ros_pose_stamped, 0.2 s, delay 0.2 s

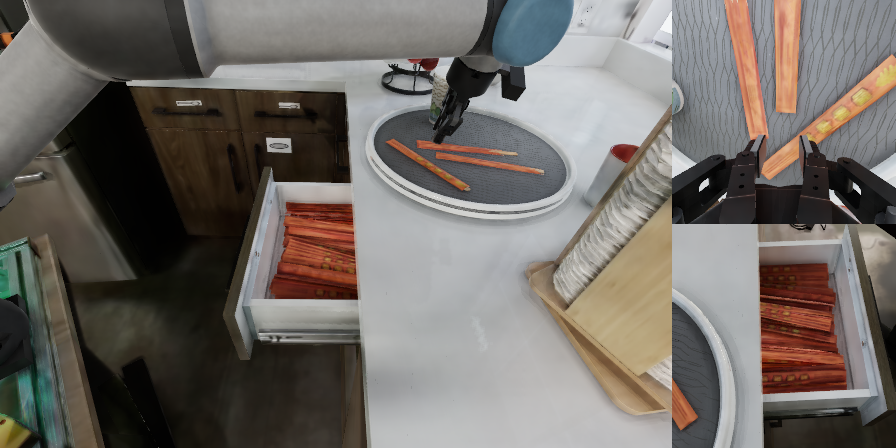R 837 -152 94, 8 29 -96, -77 -59 -24, 31. Camera 277 -500 407, 47 56 -69, 78 -62 3
pose: {position: {x: 0.8372, y: -0.1522, z: 0.0945}, orientation: {x: -0.890, y: 0.431, z: 0.026, w: 0.148}}
gripper: {position: 0.0308}

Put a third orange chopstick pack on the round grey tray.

pose: {position: {x: 0.8319, y: -0.1512, z: 0.1106}, orientation: {x: -0.890, y: 0.431, z: 0.025, w: 0.147}}
